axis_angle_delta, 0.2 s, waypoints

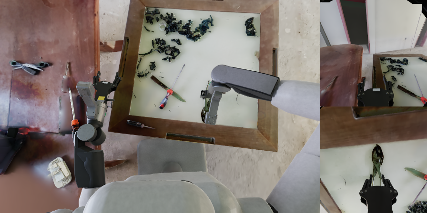R 371 -202 13, 2 0 -100, 28 96 0, 36. L 461 225 174, 95 -13 -29, -14 -99 -1, 70. Camera 161 -20 893, 21 5 -98, -6 -100 -7

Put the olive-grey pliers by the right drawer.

right position: 0.0 0.0 1.0; rotation: 0.08 0.87 0.49 0.1; gripper: 0.0
